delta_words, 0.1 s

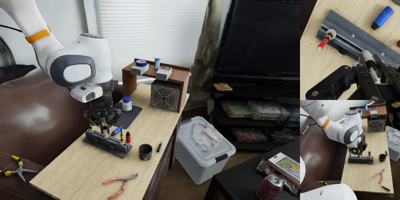R -154 444 498, 0 100 0, 99 0 13, 20. Camera 744, 2 52 85, 100 -4 0

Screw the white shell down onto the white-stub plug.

R near 2 tipaway 0 open 25
